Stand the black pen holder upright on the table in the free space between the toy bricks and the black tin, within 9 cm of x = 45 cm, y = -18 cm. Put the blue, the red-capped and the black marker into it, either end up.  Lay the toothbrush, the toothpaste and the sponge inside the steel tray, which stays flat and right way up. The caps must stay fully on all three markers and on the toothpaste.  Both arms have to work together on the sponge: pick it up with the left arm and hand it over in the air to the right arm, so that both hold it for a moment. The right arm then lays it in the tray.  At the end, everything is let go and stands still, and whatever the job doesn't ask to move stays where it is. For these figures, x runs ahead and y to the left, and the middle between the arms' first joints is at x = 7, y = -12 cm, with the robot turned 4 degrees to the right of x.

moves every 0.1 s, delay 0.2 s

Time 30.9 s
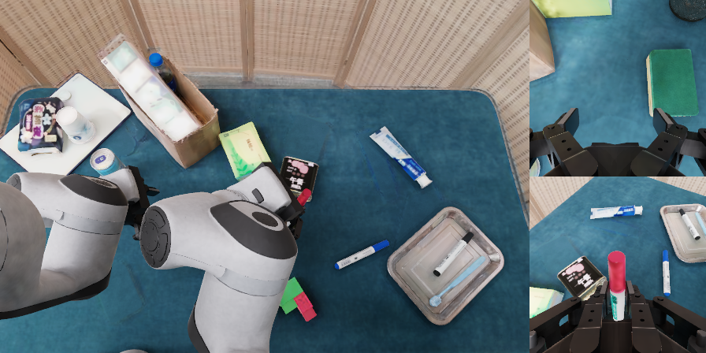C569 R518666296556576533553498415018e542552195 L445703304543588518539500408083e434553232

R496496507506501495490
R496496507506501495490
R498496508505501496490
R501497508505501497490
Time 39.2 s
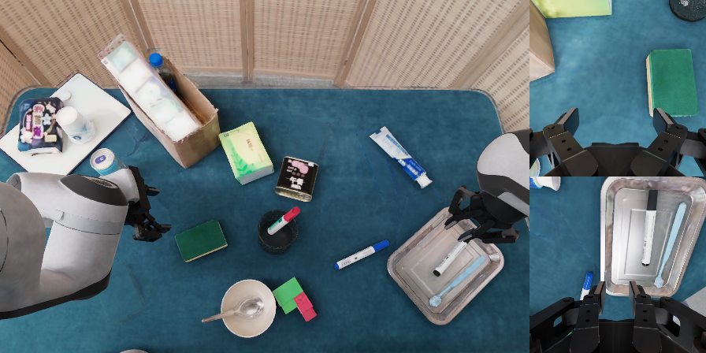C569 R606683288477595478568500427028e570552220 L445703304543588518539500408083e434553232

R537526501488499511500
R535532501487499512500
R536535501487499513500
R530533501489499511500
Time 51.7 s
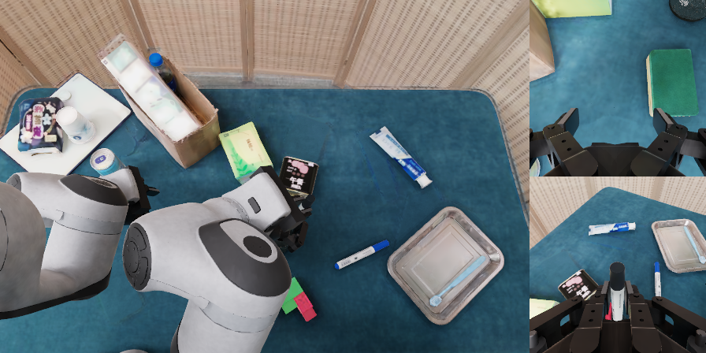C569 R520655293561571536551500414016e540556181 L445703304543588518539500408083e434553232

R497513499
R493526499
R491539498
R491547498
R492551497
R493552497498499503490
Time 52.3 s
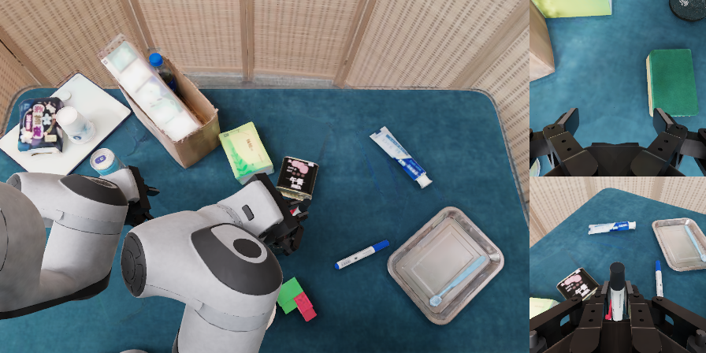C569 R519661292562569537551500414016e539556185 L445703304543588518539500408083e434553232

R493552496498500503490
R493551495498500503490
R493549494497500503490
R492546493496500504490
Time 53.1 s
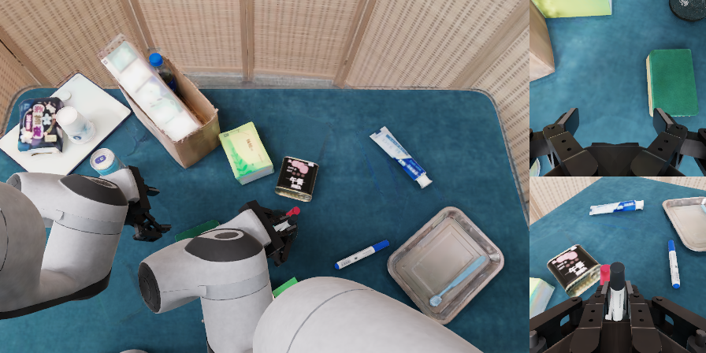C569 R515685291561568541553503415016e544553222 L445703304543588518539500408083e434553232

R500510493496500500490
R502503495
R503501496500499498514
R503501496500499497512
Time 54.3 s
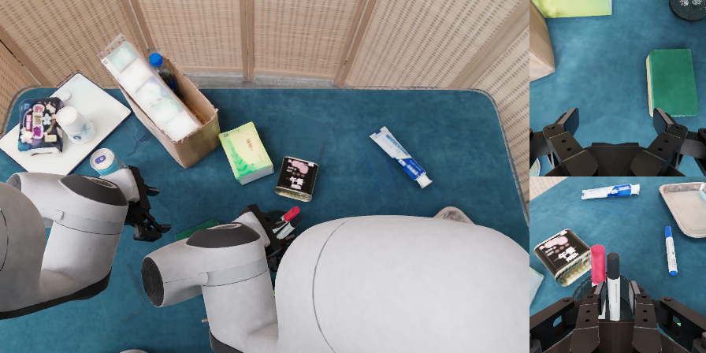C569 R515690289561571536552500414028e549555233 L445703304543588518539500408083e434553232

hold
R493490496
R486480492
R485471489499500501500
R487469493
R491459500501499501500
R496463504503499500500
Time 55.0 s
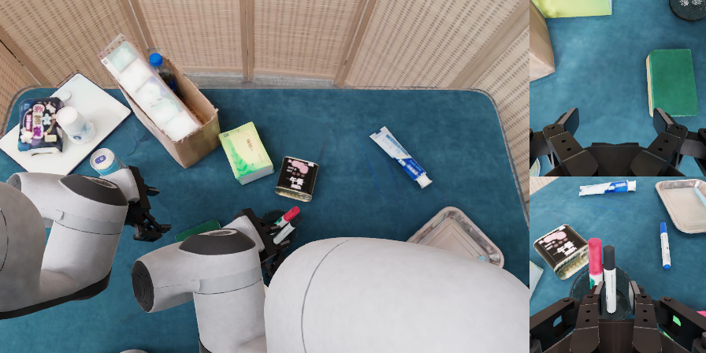C569 R510687285559574533551497414028e545554223 L445703304543588518539500408083e434553232

R503460503500499507500
R509459500496500514500
R510470500495500513500
R521476501494500516500
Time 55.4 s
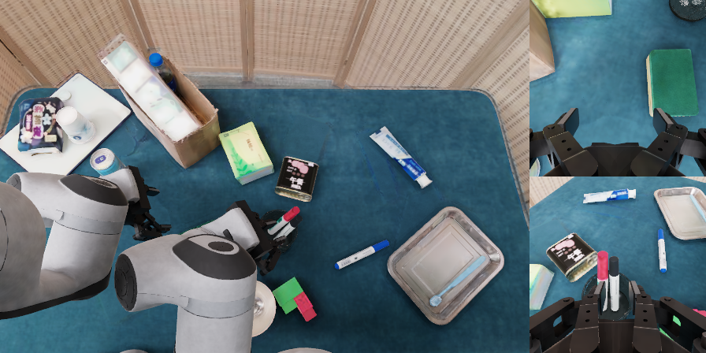C569 R510676286557576532550499414028e539553199 L445703304543588518539500408083e434553232

R531486498491500518500
R528495496491500515500
R534500497491501517500
R535504496491501519500
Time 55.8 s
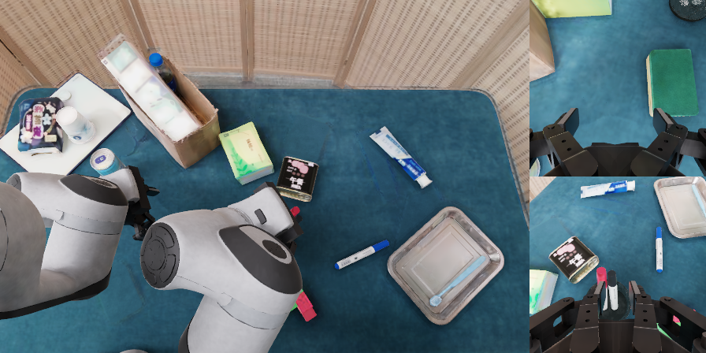C569 R518668288545585527549501413028e544554184 L445703304543588518539500408083e434553232

R527505495492500516500
R531508495492500517506
R532510494491500519506
R525509495492500516506
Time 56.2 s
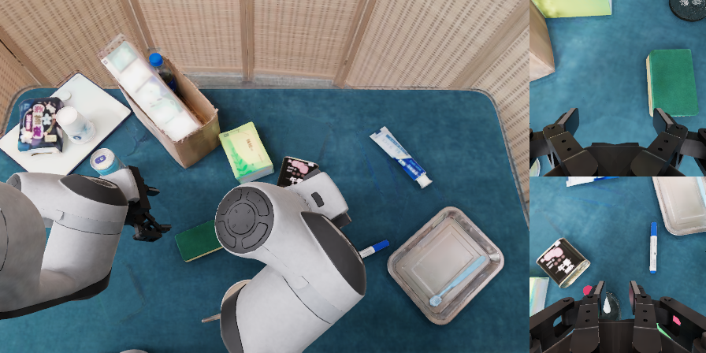C569 R527668288534592519548501412028e550555180 L445703304543588518539500408083e434553232

R528512495492500518500
R529515495491500520500
R522513495493500517500
R525517495492500518500 L506500494
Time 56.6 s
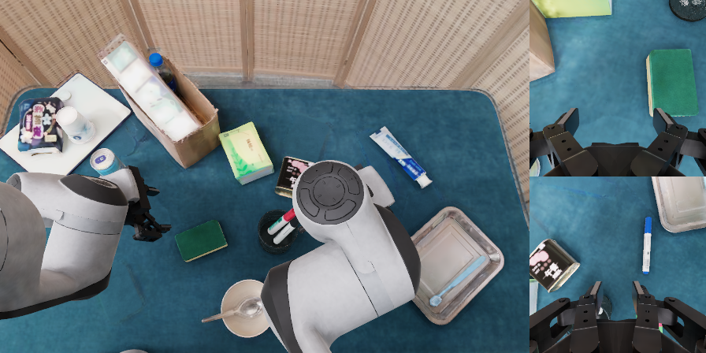C569 R537671287519598511546501411034e555555179 L445703304543588518539500408083e434553232

R526520495492501519500 L511500489
R520518497493501517500 L511500488
R523522499492501518506 L514500483
R526526500491501519506 L516499479
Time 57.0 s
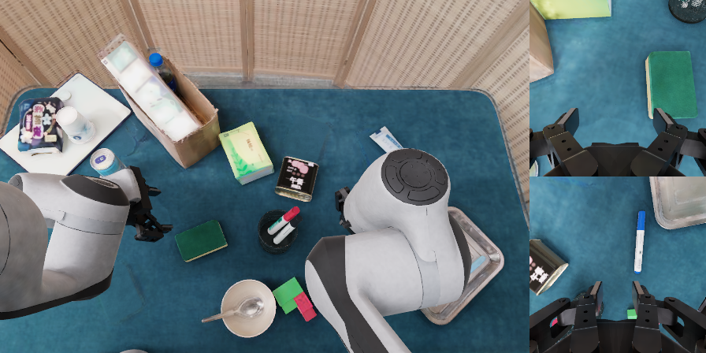C569 R548675285501600502546502411034e560554182 L447703303544588518539500408083e435553232

R522523502492501516505 L513498481
R527526503491502517500 L515496479
R530527505490502518500 L516494478
R525522507491502515500 L513493481
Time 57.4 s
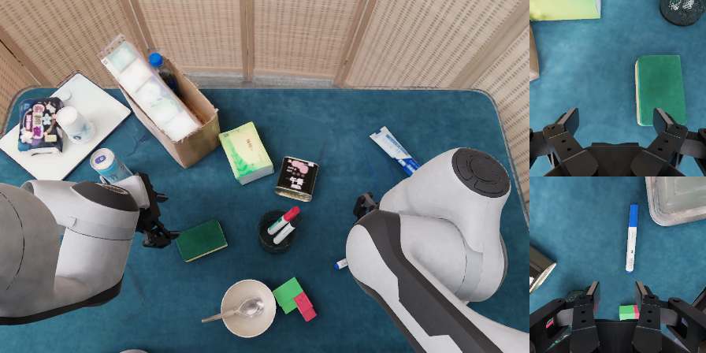C569 R555681283484599495545502411040e564552189 L451705299544588517539498408083e436553232

R528527506490502516500 L514492479
R529530506489502518500 L515491478
R524526506491501515500 L512491481
R523531507491501515500 L513492480
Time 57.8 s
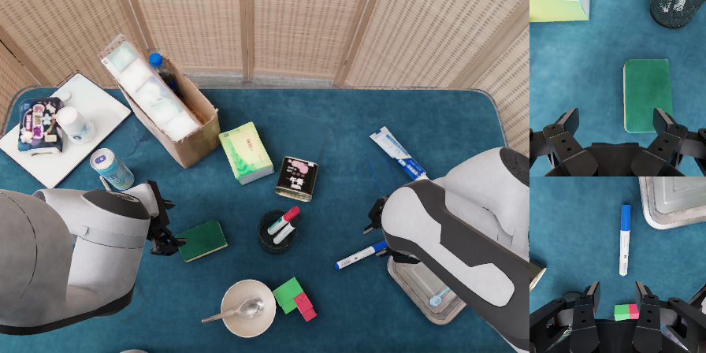C569 R561686282471595488543502410040e566551199 L455705296543589517539498408083e437552231

R519533508491501515500 L512492480
R516533507491501515500 L512493480
R514527508493501511500 L508493483
R511526508496501507500 L505495486
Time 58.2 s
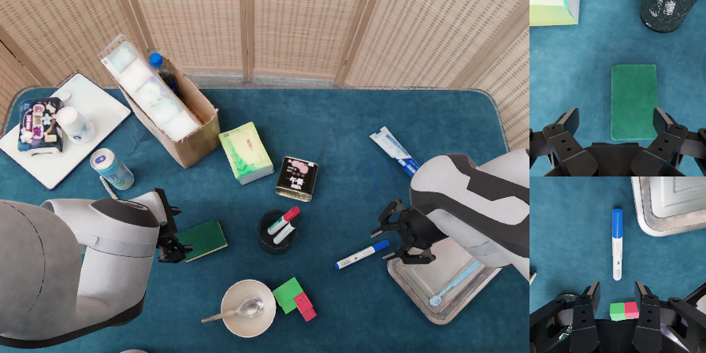C569 R567694281455587480542501409040e566551218 L459705292544588517539498408083e437552229

R506523509498501506500 L503496488
R502520508499501505500 L502497489
R501517507500501505500 L501498489
R501515507500501505500 L501499489
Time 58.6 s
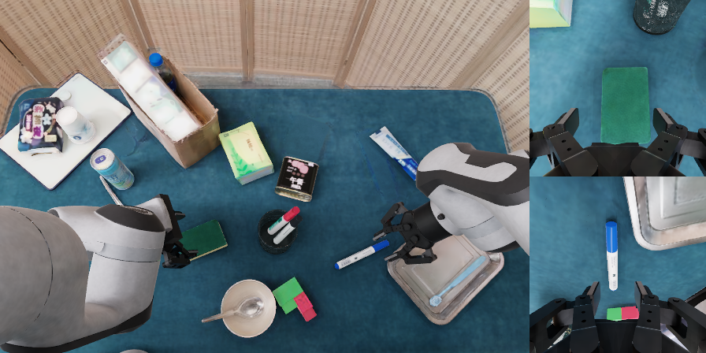C569 R570701282452584476542498409040e566554230 L461706290544588518539499408083e438552228

R501515507500501505500 L501499490
R501515508500501504500 L501500490
R500516508500501504500 L500501490
R500514508501501504500 L500501490
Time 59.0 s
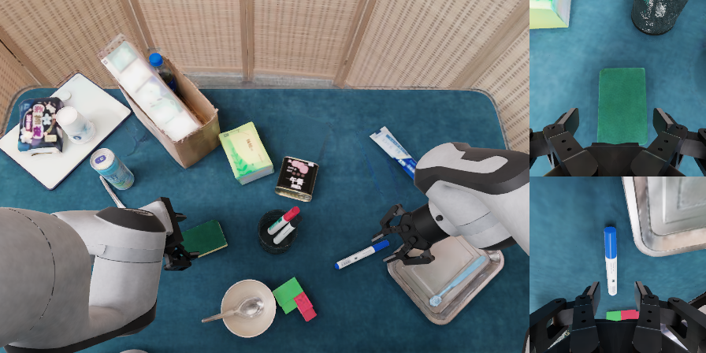C569 R570703282451584475542498409040e566555235 L462706289544588518539499408083e438552228

R500512507501501504500 L499501490
R501509507501502504500 L499501491
R501507508501502503500 L499501491
R500506508502502503500 L499501492
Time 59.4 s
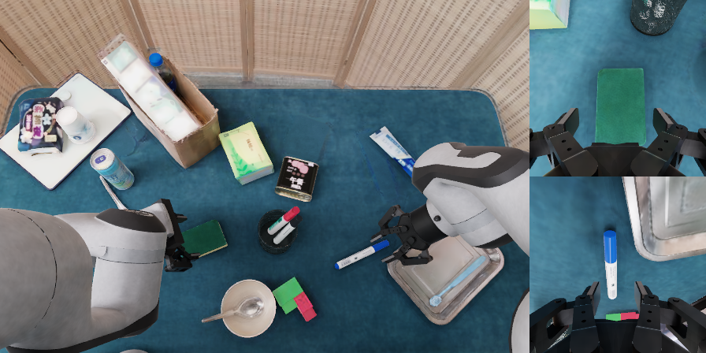C569 R570705282450583475542497409040e565556237 L462706288544588519539500408083e438552228

R499506508502501503500 L499500492
R500506506501501503500 L499500493
R501505503 L499499495
R501503501 L499498498
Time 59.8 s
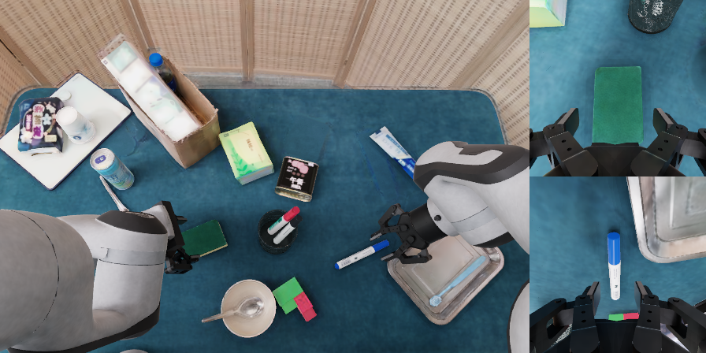C569 R570706283448582477541500409040e566557239 L462707287543588518539500408083e438552228

R500501501 L500497500
L500497501
R498498500 L501497501
R499498500 L501497501
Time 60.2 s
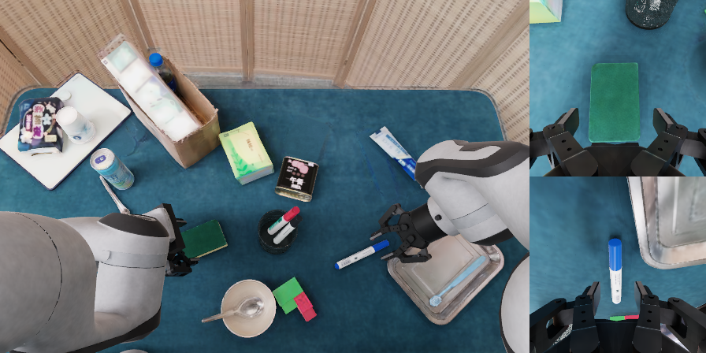C569 R571707283448582476541500409040e566558241 L461707286542589518539500408083e438552228

R499498499 L501497501
R499498499 L500497501
R499498499
R499498499
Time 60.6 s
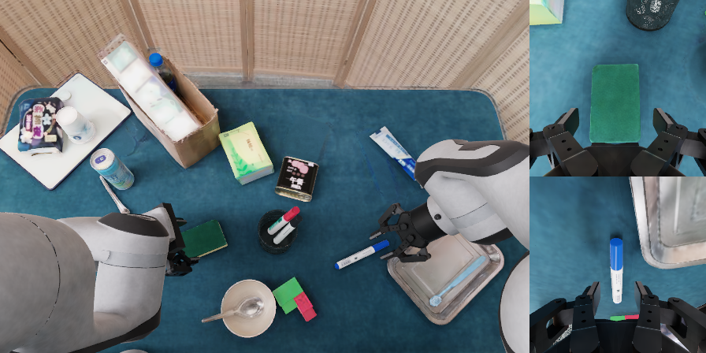C569 R570707284447582476541500409040e566558241 L462706287543589518539500408083e438552228

R499498499
R499498499
R499498499
R499498499
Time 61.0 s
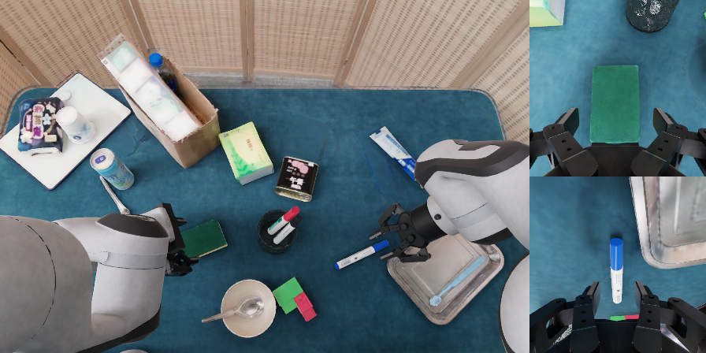C569 R570707284447582476541500409040e566558241 L462706286543588519539500408083e438551227

R499498499
R499498499
R499498499
hold
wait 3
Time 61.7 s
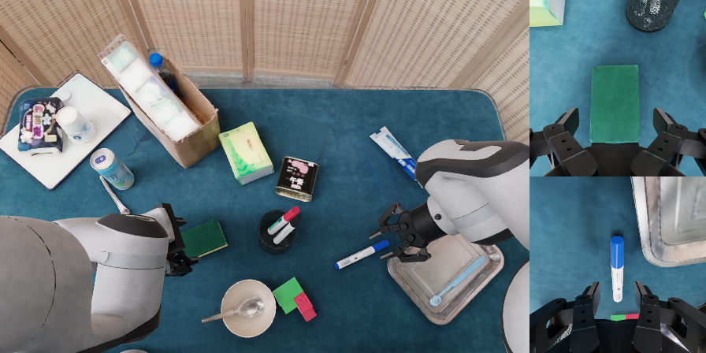C569 R570707284447582477541500409040e566558241 L462706286543588519539500408083e438551227

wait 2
R501511500 L497511500
R501522501 L495521499
R502528501 L494527499
R503533500 L495531499
R504528500 L497530501
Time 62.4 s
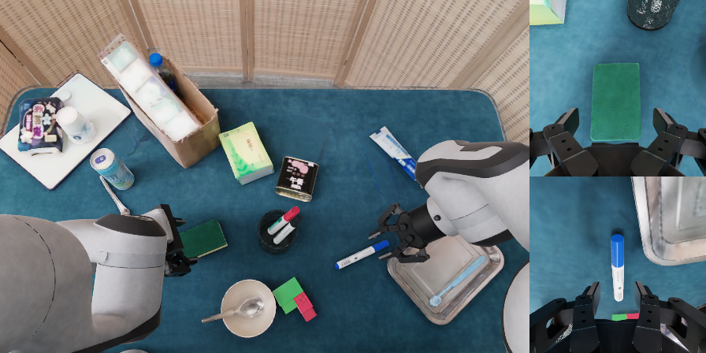C569 R569708284446581478539501408040e566558242 L460708285543588520539501408083e438552229

R505522501 L499527505
R505515504 L501521508
R505511507 L502516509
R505510507 L502512509
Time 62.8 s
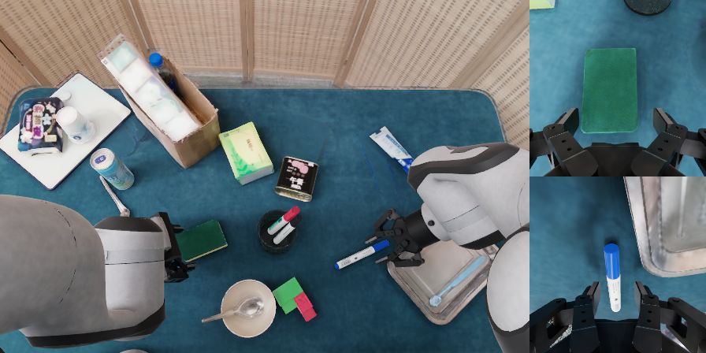C569 R569713282447581477540500408040e566560245 L459712284543589518539500408083e441553234

R504510507 L502510508
R504509505 L501509506
R503508503 L500508503
R502505501499500499460 L499506500499501500460
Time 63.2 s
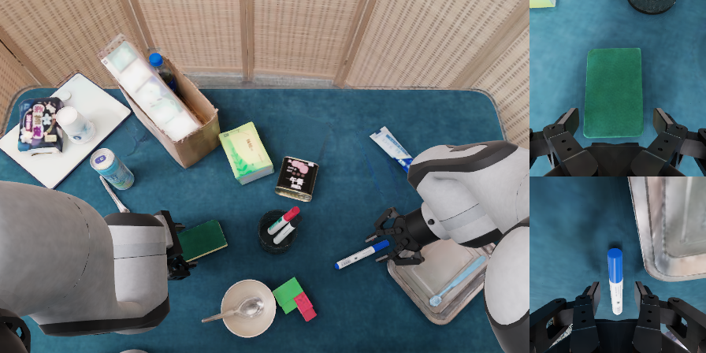C569 R570714283447582477540500408040e566561247 L460714286543588519539501408083e443555238

R501502500500500499460 L500503499499501500460
R500499500500500500461 L500500499499500500460
R499497500500500500476 L500498499500500500460
R499497500500500500485 L501497499500500499460
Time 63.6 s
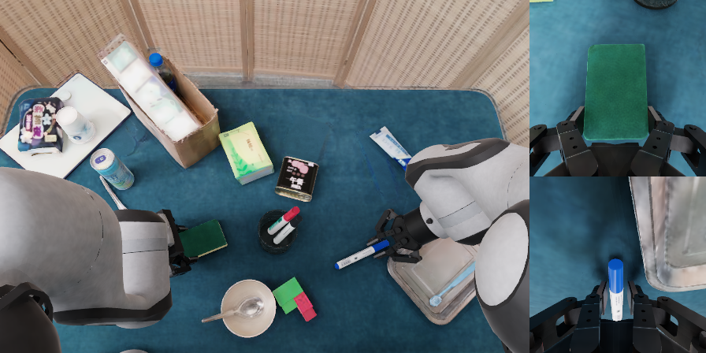C569 R570716284448582476541499409020e566562249 L459716286543588518539500408060e445556241

R499497500500500500485 L501497499500500499460
R499497500500500500485 L501497499500500499460
R499497500 L501497498
R499497500 L500497498
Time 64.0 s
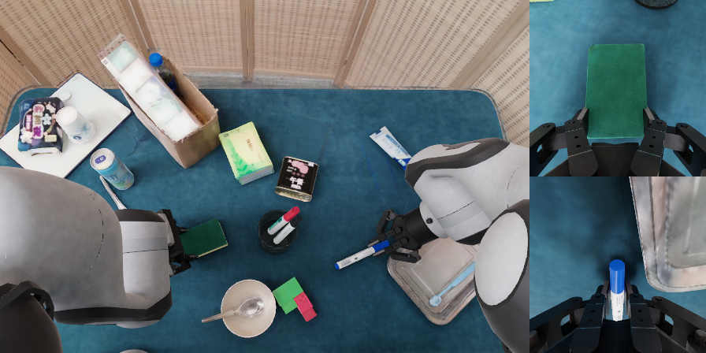C569 R570716284448582476541500409016e566562249 L459716286543588518539500408054e444556241

R499497499 L500497498
R499497499 L500497498
R499497499 L500497498
R499497499 L500498498
R499485499 L500493500
R499472498 L500488502
R499459497501500497490 L501484504
R501450495503500493490 L500482505
R500456492503500493490 L499484503
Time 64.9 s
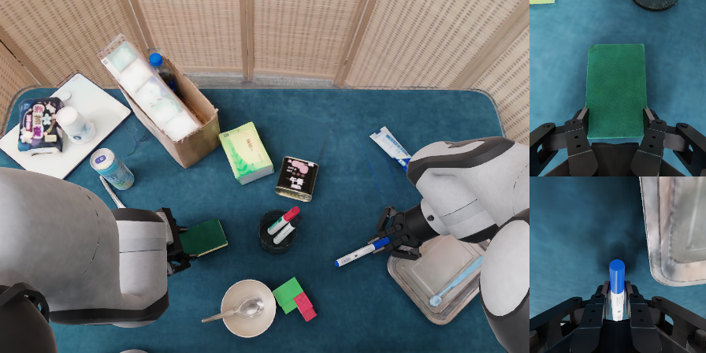C569 R570712285448582477541501409016e566561246 L460715287544588517538499407054e444556240

R498455491505500489490 L496483504
R497455490507499484490 L494482504500500502490
R497465491507499485490 L494484504
R491462494509499483490 L493481506501501502490
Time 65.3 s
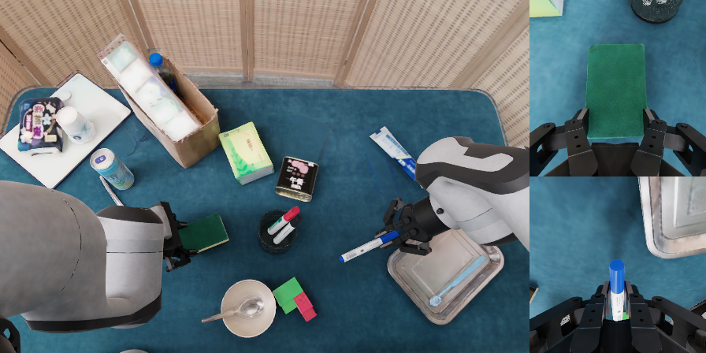C569 R571698286456588480542501409016e566553226 L460711289545588517537498407054e441554235

R489460494509499482490 L492479506
R491468495508499484490 L492481505
R489465497509499483490 L491479506501500502490
R489464497510499481490 L490478506501501502490
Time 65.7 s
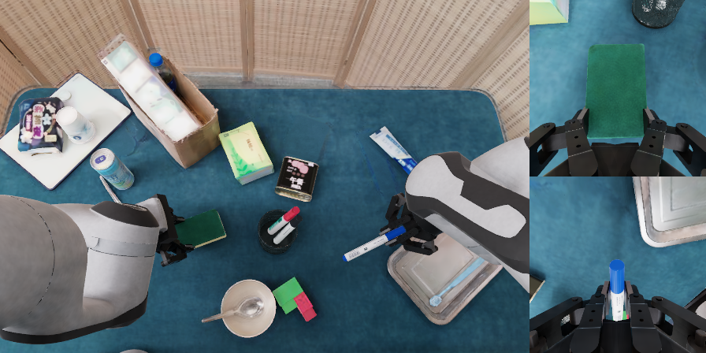C569 R568686286471595487544501410016e564550206 L459706291545588515536498407054e437552230

R492471497509500483490e493510441 L491481506
R488470497510500482490e492513441 L489480507502500501490
R484469498511500481490 L488480507502501501490
R485474498509500484490 L489483505
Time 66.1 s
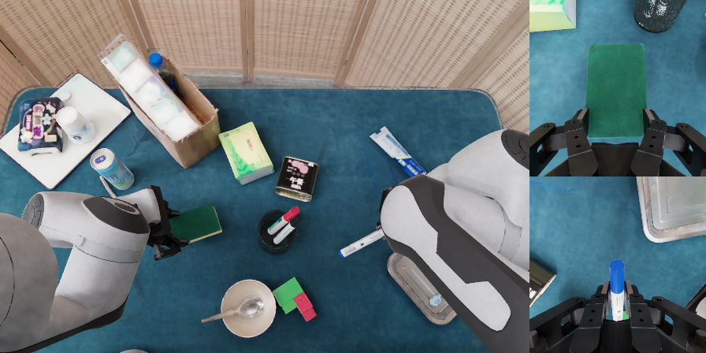C569 R564675286487599495545501411016e561552188 L456701293545588514534498406054e433551224

R478474499509499483490 L490481506502501500490
R475474499509499482490 L490480506
R478479499507499484490 L492482505501501499490
R474479499508499483490 L491481506
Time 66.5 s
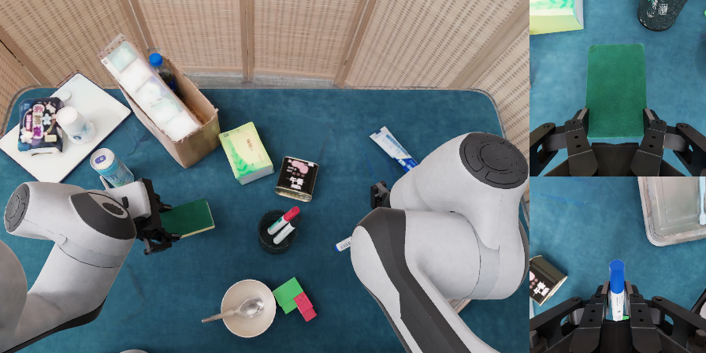C569 R557667288503600505546503411016e558556176 L452697295544589514531499405054e430550218

R471479500509499481490 L489480507501502499490
R476483501508499484490 L491483506
R471483502508499482490 L490482507
R468482504509499481490 L489480509501501499490
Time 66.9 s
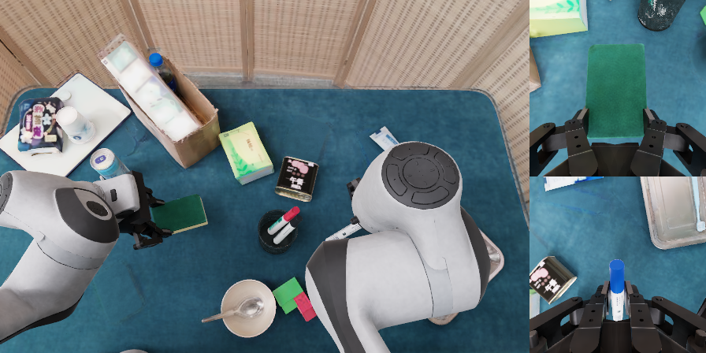C569 R549662288517598512547503412016e555559170 L449693296544589513529499404054e428550214

R472484505507499484490 L491482509
R467486506508499483490 L489480512501501499490
R464488507508499482490 L487479514502502499490
R469492507507499484490 L489481514
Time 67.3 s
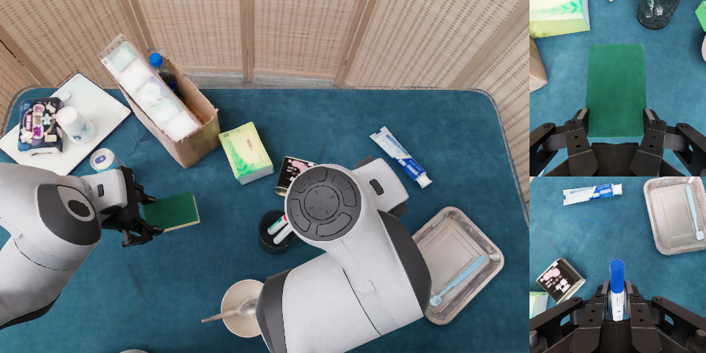C569 R538657289534591522549503413016e550560167 L445688297545589511527499404054e426550209

R465496509506499484490 L489481514
R467500511506499484490 L489481513501501500490
R467502513505500485490 L490482513
R475503512503500490490 L493485512
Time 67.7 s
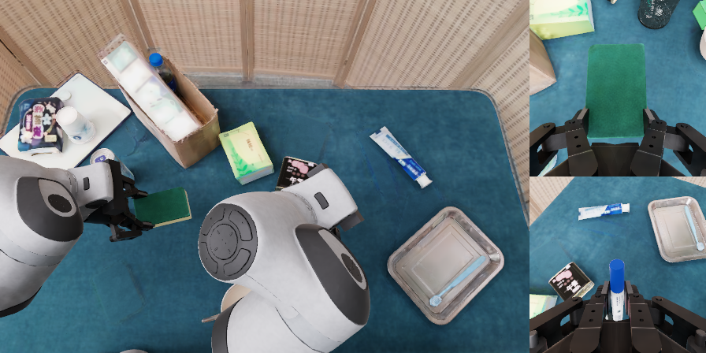C569 R529654289548581532551503414016e546561168 L441685298545589511525499403054e426550206

R477503511501501493490 L494486512501501499490
R481502511500501495490 L495488510
R481502510501501495490 L495488510
R482503509501500496490 L495488510e505499500
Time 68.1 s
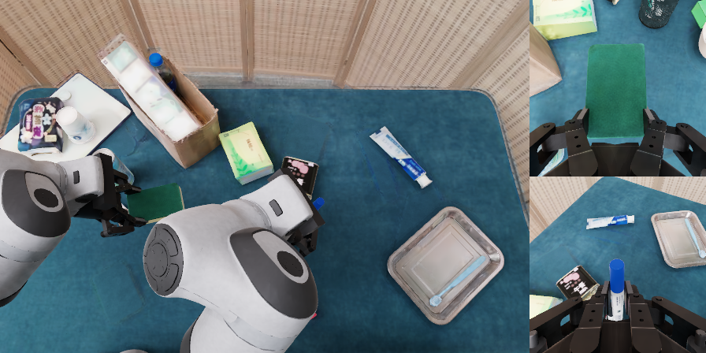C569 R522654291556575535552502414016e541560172 L439682300545588511524499403054e426551205

R483503508500500496490 L496489510e505499500
R485503507500500497490 L497489510
R486502507500501497490 L498490510501502500490
R486502507500501497490 L498490510
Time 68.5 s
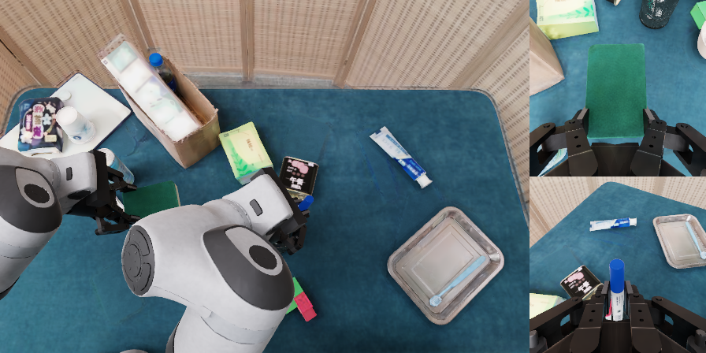C569 R518655291558573536552501415016e539559176 L437680300546588510524499403054e426551204

R487502507 L498490509
R489502507 L499492509
R492502507 L500493508
R494502506 L501494508
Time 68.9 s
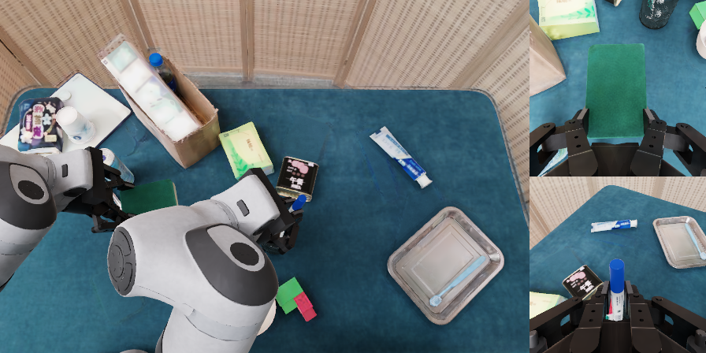C569 R515655292560571536552500414016e537558178 L436679301546588510524499403054e426551204

R496502506 L501494508
R496502505 L501494508
R496503504 L501495507
R496503503 L501497505
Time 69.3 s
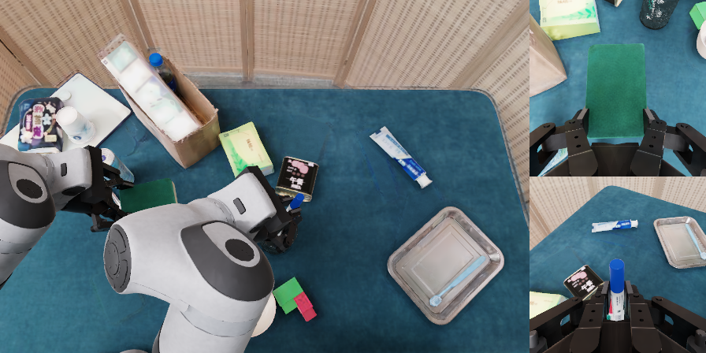C569 R515655293561571537552500414016e537557180 L436679302546588510523499403054e426551204

R498502501 L500499502
R499500500
hold
R501498500
